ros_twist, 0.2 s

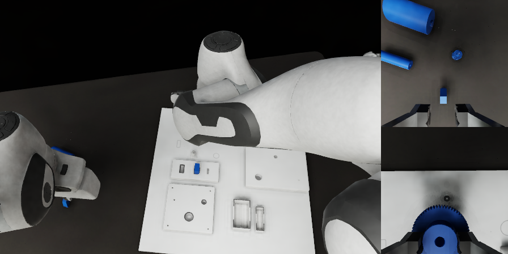R 579 -131 57, 0 0 -100, -27 -96 0, 32. L 460 247 60, -1 0 -100, -27 -96 1, 24. Camera 143 7 765, 53 -9 -85, -18 -98 0

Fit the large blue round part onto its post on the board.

right_twist: {linear: {x: 0.002, y: 0.000, z: -0.007}, angular: {x: 0.00, y: 0.00, z: 0.00}}
right_gripper: {position: 0.000}
left_twist: {linear: {x: 0.000, y: 0.000, z: -0.037}, angular: {x: 0.00, y: 0.00, z: 0.00}}
left_gripper: {position: 0.024}
